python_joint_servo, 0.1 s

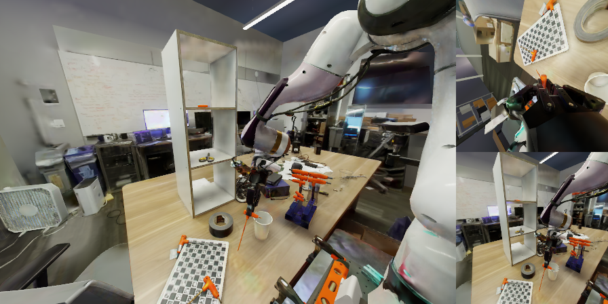R joints -12 11 9 -139 38 122 121, 402 96 224, -26 57 -78, 35 -70 -63, 13. Camera 74 430 602, 78 -56 -28, -58 -81 -1
arm.servo_j([-0.209, 0.189, 0.152, -2.421, 0.664, 2.130, 2.116])
arm.gripper.move(0.013)

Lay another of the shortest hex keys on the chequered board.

arm.servo_j([-0.167, 0.468, 0.238, -2.252, 0.861, 2.149, 2.094])
arm.gripper.move(0.000)
